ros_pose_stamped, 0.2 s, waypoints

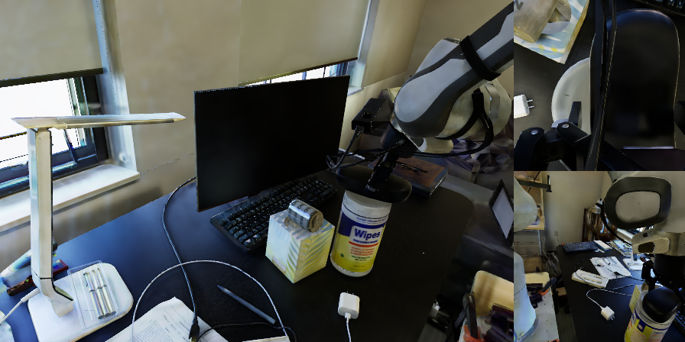R 402 -197 227, 27 -8 -96, 12 -99 11, 88. Camera 235 516 616, 50 -72 -48, -80 -60 7
pose: {position: {x: 0.4016, y: -0.1967, z: 0.2267}, orientation: {x: 0.988, y: 0.066, z: 0.134, w: 0.048}}
gripper: {position: 0.0882}

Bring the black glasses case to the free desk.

pose: {position: {x: 0.4031, y: -0.1979, z: 0.2260}, orientation: {x: 0.988, y: 0.072, z: 0.133, w: 0.045}}
